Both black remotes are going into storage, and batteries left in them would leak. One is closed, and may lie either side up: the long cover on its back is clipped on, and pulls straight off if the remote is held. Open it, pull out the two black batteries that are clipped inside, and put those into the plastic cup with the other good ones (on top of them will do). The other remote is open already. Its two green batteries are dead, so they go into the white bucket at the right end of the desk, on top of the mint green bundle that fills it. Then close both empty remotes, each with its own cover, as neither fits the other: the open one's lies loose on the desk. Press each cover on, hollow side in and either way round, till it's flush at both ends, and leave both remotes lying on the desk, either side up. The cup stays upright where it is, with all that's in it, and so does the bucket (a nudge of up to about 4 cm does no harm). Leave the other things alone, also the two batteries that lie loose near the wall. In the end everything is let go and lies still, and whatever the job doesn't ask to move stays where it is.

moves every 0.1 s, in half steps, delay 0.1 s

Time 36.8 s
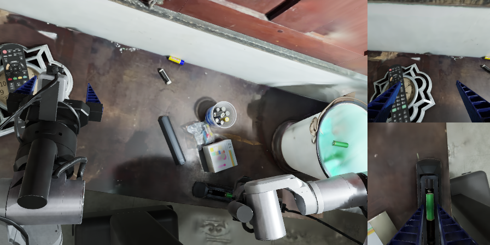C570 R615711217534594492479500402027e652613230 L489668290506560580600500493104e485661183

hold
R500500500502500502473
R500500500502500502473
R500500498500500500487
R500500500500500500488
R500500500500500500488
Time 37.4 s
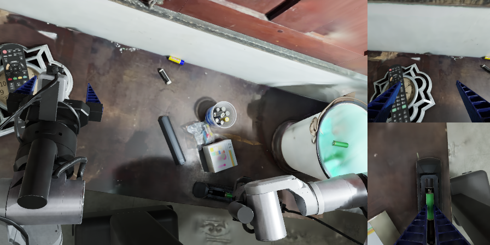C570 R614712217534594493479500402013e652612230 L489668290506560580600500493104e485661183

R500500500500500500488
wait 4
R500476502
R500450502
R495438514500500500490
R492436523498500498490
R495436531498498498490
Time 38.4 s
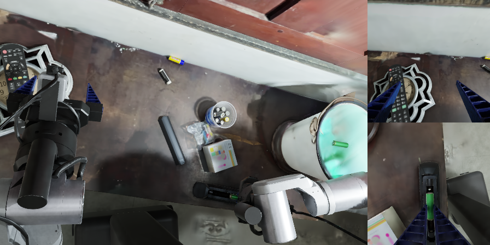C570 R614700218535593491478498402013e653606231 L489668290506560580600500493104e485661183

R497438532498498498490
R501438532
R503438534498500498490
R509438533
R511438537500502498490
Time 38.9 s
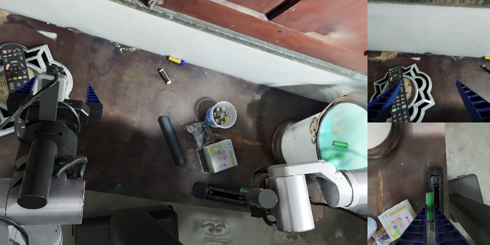C570 R615684225536592488479495402013e654594232 L489668290506560580600500493104e485661183

R517438533
R519440535500500498490
R523442532
R525442532
R531444530500500500490
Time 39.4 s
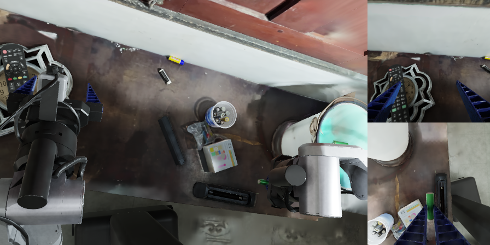C570 R620669233538592486480494402013e658583227 L489668290506560580600500493104e485661183

R535446529
R538450527e515456467
R540450525e515458465
R546454522
R550456522
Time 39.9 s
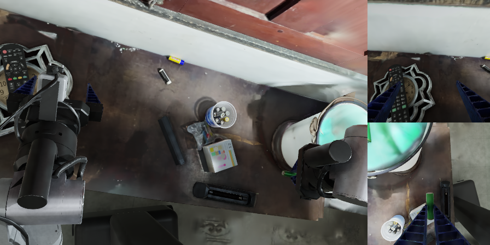C570 R631656239538592486480493402013e663574218 L489668290506560580600500493104e485661183

R552460522502500500490
R554462520
R556466517502500502490
R557470515
R561476513504500502490
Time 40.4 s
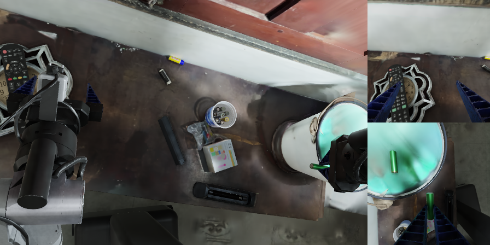C570 R643648243537592487482494402013e667570208 L489668290506560580600500493104e485661183

R565478513
R567486510504500502490
R567492510504500502490
R567500506504500502490
R567506504504498504490
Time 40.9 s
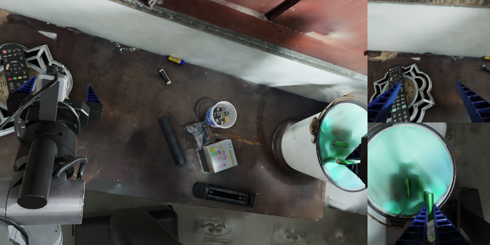C570 R660644246536593491484497401013e669568197 L489668290506560580600500493104e485661183

R540504501
R534512499
R534522501502500502490
R538522499502500502490
R522512498
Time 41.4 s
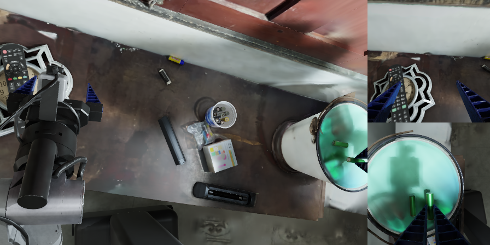C570 R672648247534594494486499401013e670567191 L489668290506560580600500493104e485661183

R510514499
R506520499
R506522498
R504518500
R502514500
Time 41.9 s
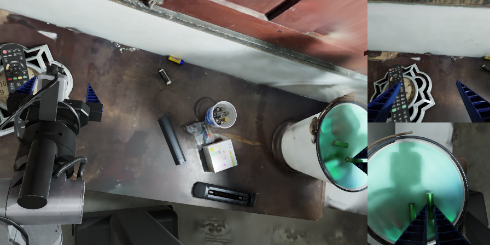C570 R673652247534594494486499401013e670567190 L489668290506560580600500493104e485661183

R502512500
R504512500
R502512500
R502512500
R502508500
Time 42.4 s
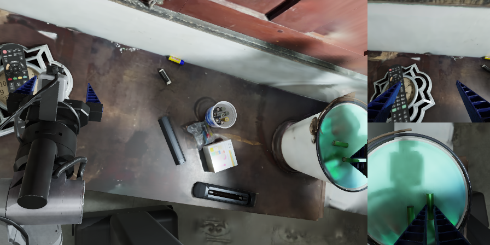C570 R674654247534594494486499401013e670568191 L489668290506560580600500493104e485661183

hold
hold
hold
R500500500502500500536
R500500500502500500536
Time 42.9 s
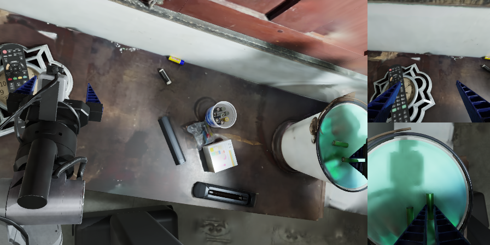C570 R674655247534594495486500401020e670568191 L489668290506560580600500493104e485661183

R500500498500500500527
R500500500500500500507
hold
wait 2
R498476500500502500500
R498450500500506500500
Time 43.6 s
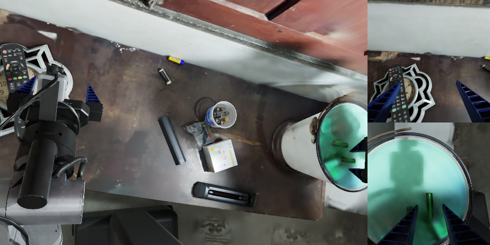C570 R674653246534594494485499401047e670568191 L489668290506560580600500493104e485661183

R477446508500516502500
R457458510500524502500
R439478513498520502500
R435492512498518504500
R433506510498516504500
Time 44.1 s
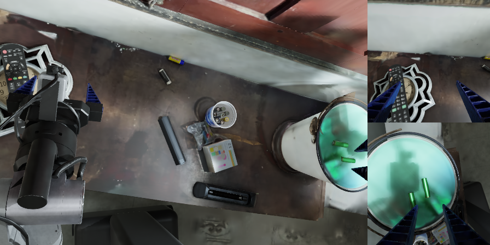C570 R663645247530594487467497405047e669568197 L489668290506560580600500493104e485661183

R435510510498514502500
R433514510498510502500
R433516510498510502500
R434520508498510502500
R436520507498510502500
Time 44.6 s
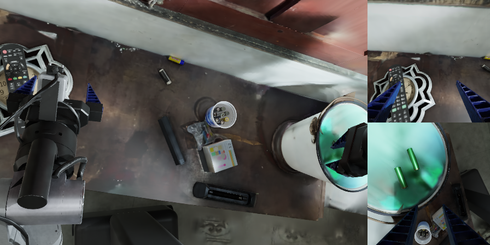C570 R646650249527594481456495410047e666571209 L489668290506560580600500493104e485661183

R435522510498508502500
R435524510498508502500
R436526507498510502500
R439528509500510502500
R439528509500510500500
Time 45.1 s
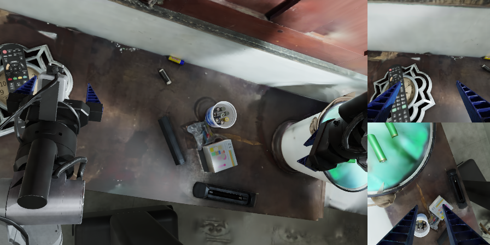C570 R629656251523595478448493415047e661575221 L489668290506560580600500493104e485661183

R440528507498510500500
R441530509498508502500
R441532509500510502500
R440532507500510500500
R440532507500510500500
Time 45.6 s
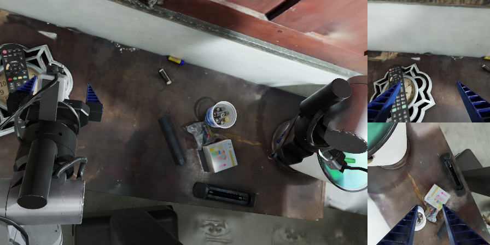C570 R614664253521594475440492421047e653580232 L489668290506560580600500493104e485661183

R441534509500510500500
R443536509500510500500
R442536507500510498500
R442536507500512498500
R443536509500512500500
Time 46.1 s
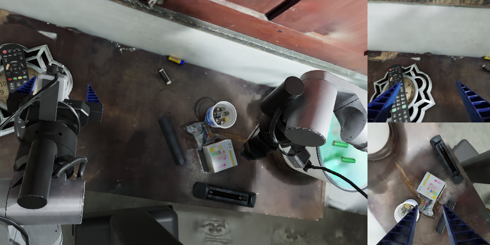C570 R599673255519594473432493427047e643587241 L489668290506560580600500493104e485661183

R447538509500512500500
R447540509500512498500
R447540509500512498500
R447540509502512498500
R449542508502514498500
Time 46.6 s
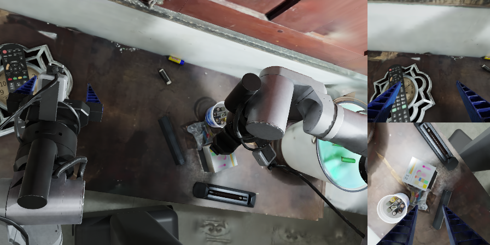C570 R585683257518594471424494435047e631594247 L489668290506560580600500493104e485661183

R448544506502514498500
R451544508502514496500
R451546508502516496500
R453548508502518496500
R474530504500510498500
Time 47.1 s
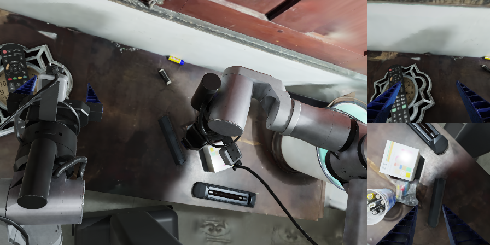C570 R573693259517594470417497445047e619601250 L489668290506560580600500493104e485661183

R480528504500510498500
R476532506502514498500
R474534502502514498500
R488520503500508500500
R494518502500506500500
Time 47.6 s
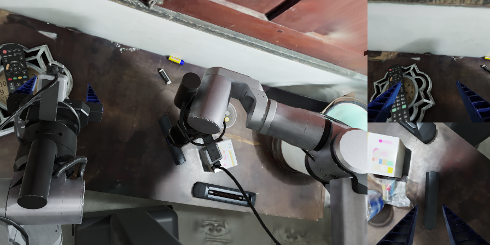C570 R567701259515594469411499454047e612607250 L489668290506560580600500493104e485661183

R496520502500508500500
R494522501500506500500
R496518502502504500500
R496514500502504500500
R498512500500504498500
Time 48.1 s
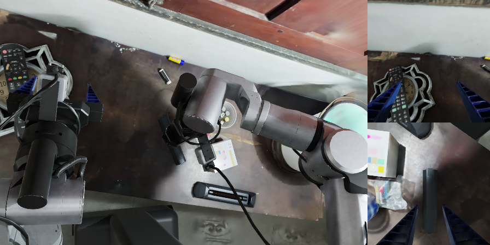C570 R566705260514594469409499458047e610610249 L489668290506560580600500493104e485661183

R498512500
R498510502500504500500e498516496
R498510502e502516496
R496506498
hold
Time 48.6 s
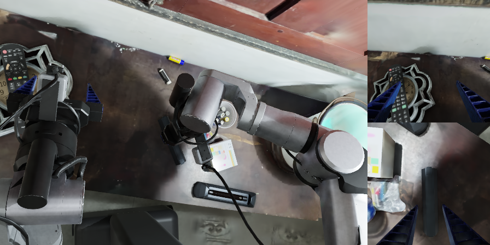C570 R565708260513594468408500460047e609612249 L489668290506560580600500493104e485661183

hold
hold
R498504502
R500508502
R500512502
R502508500
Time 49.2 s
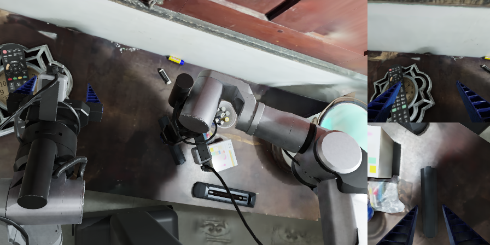C570 R565710260513594468408500461047e609613248 L489668290506560580600500493104e485661183

R502508500
R502510502
R502514502
R500510500
R500510500
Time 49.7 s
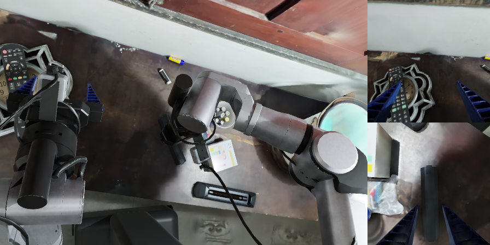C570 R565712260513594468408500461047e608614248 L489668290506560580600500493104e485661183

R500510500
R500512500
R500508500
R500510500
R502512502
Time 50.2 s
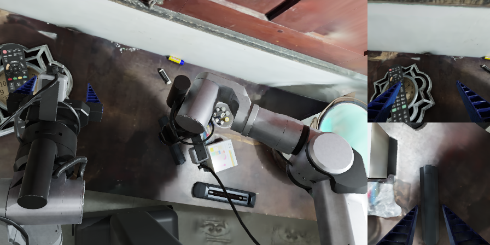C570 R565714260513594468408500461047e607616248 L489668290506560580600500493104e485661183

R502510500
R500508502
R500508500
R500508500
R500506500
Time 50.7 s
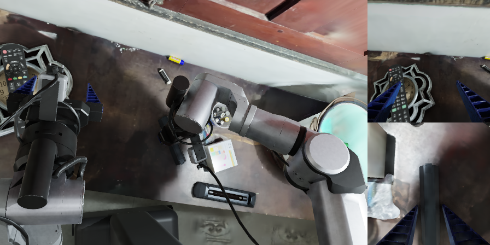C570 R565716260513594468408500461047e607617247 L489668290506560580600500493104e485661183

R500506502
R500500500
hold
hold
hold
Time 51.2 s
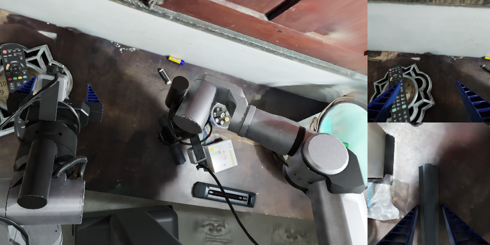C570 R565716260513594468408500460047e606617247 L489668290506560580600500493104e485661183

hold
R502500502500500500460
R502500502500500500460
R500500500500500500465
R500500500500500500466
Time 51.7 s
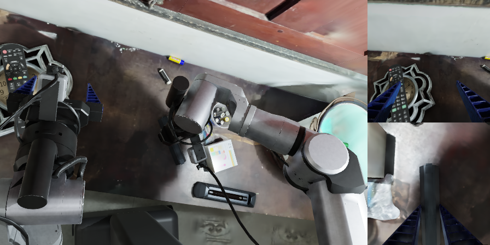C570 R565716260513594468408500460035e607617247 L489668290506560580600500493104e485661183

R500500500500500500466
hold
R500476500 L494506499492498499469
R500452500 L490512499484496497469
R509442491500486500490 L480514500484496495481e449486532
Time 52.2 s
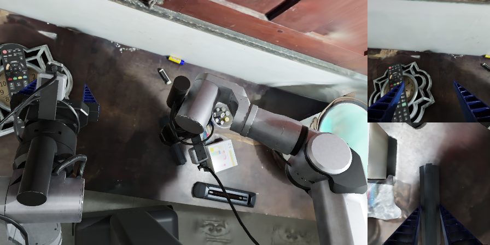C570 R566714260514594468408500461035e608615248 L488669290506563577600499494084e483661184

R518446476500472502490 L476518500484498495500e434480524
R533460463498468502490 L472524496482498498500
R542472456498468500490 L474520496484496497500
R548482452500472500490 L471520494486496497500e459482515
R548486452500474502490e555494489 L471520494486496497500e453480512
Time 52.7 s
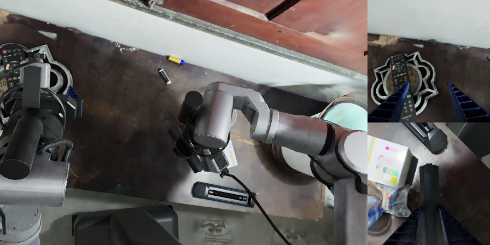C570 R573703252519594472419499441035e618608249 L482674289506574567600494497073e474657191

R548490450500476500490e553498485 L469522493484496499500
R546490448498476500490 L473520492484494499500
R548492450498476500490 L471518494486492499500
R552494451500476500490 L471518492486492499500e471482510
R550494450500476500490 L469518491486492501500e465480509
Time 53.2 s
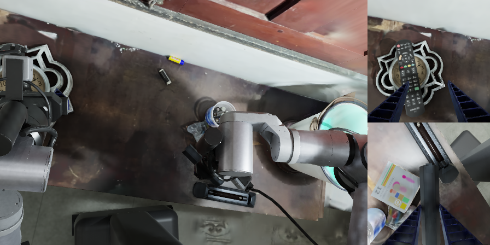C570 R586701241525594477433499425035e631606246 L475679287504582557600493504073e467654195

R548494450498476500490 L471520490486492503500
R548496450498476500490 L475520490484490501500
R550498452500476500490 L473520490484490503500
R550502450500474500490e542506474 L475520490486490503500e471478512
R550504450500474500490e540508473 L479522490486488503500e467476511
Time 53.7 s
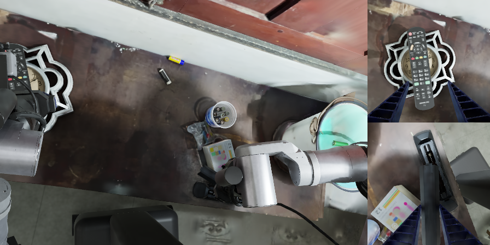C570 R599700229529594483451499413035e641603241 L468684284498589546599495513073e462650198

R529502467498484500490 L485514493490494503500
R526504474498484500490 L494514497490496503500
R528508476500482500490 L494516497490494503500
R530510469500482498490 L494516497492494503500e479480510
R519506482500488498490 L496510496494496501500e470476505
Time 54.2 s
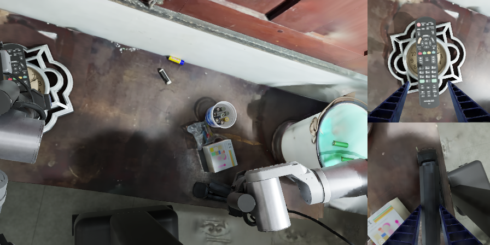C570 R608702220532594489468500405035e647605237 L465689282493593536598499521073e458646201

R511512487498492498490 L496510498
R508518495500492500490 L500510500
R505518494500492500490e507522489 L500512498498498500500
R504514496500494500490e507522487 L500512498e482484502
R502512496500496500490 L500508500e476480502
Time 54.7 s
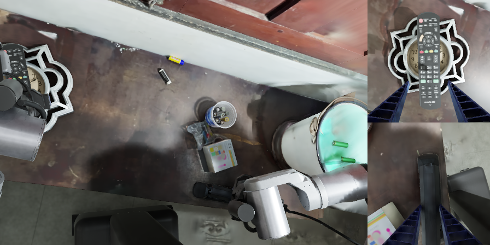C570 R610705218533594490475499403035e648607235 L465691282493594534597499523073e455644201

R502510500500496500490 L496506500
R504510498500494500490 L500508500
R502512498 L500508498
R502510496500496500490 L500506498498500500500e484484503
R500506498 L502504498e484484505
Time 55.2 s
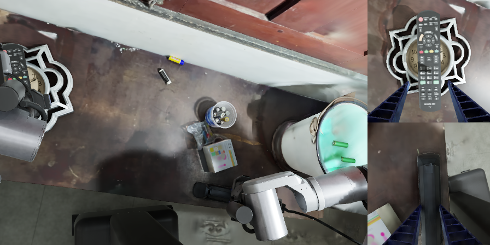C570 R611708218533594492478500402035e649610234 L464693282493594534597499523073e452642201

R500502500e503508494
Re503508494
hold
hold
hold
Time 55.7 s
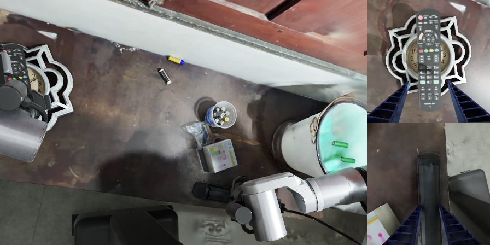C570 R611708218533594492479499402035e649611233 L464693282492594534597500522073e451640201

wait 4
R502504498
R504508498
R504508496
R502508496
R500508498
R498508498
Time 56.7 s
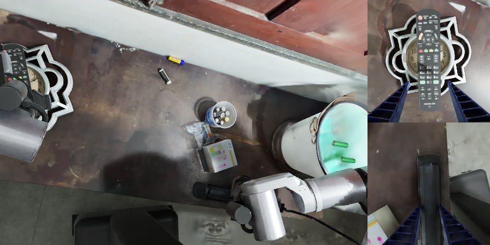C570 R612710218534594492479500402035e650612232 L464693282492594534597500522073e450640201

R498508498e503514492
R500508496e505516490
R500508498
R500508498
R498508498
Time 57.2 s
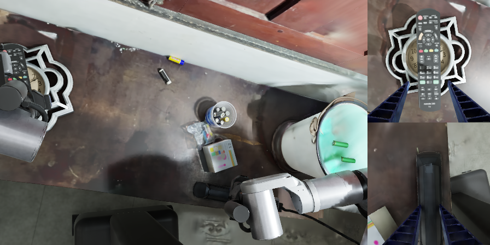C570 R612712218534594493479500402035e650614231 L464693282492594534597500522073e450640201

R498506496
R498506498
R498508498
R498510498
R500500500
hold
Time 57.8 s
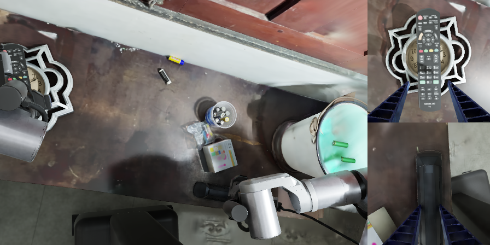C570 R612713218534594492479500402035e650614231 L464693282492594534597500522073e451640201

hold
hold
hold
R500502500500500500514 L500522502
R500502500500500500512 L502540502
R500502500500500500510 L501536494
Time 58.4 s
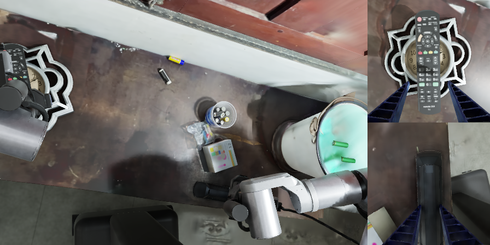C570 R612713218534594493479500402046e650614231 L465696283493594534597500522073e451641201

R498486498 L501526494
R498476498 L500522498
R498474502 L500522496e496496500
R500484502 L498514498e494494501
R500486502 L496512496
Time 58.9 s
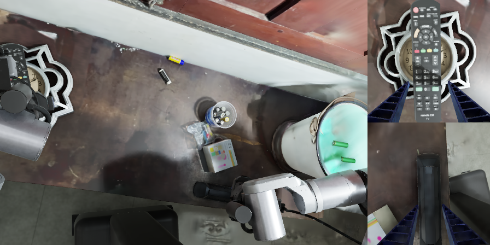C570 R612709218534594492479500402046e650612232 L465701282493594534597500522073e451642200

R500486500 L500510498
R500486500 L500512498
R500488500 L500512498
R500488502 L498512496
R500486502 L498512496
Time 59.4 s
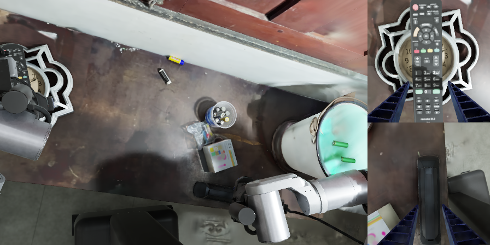C570 R612706218534594492479499402046e651610232 L465703283493594534597500522073e451642199

R500488502 L500512496
R500494502 L500508498
L500504498
hold
hold
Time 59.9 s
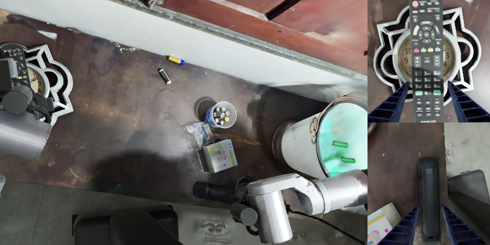C570 R612704218534594492479500402046e651609232 L465704282493594534597500522073e452642199

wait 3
L498502498498498500460
L498502498498498500460
L500500502500500500460
L502498502500500500460
L502498502500500500460
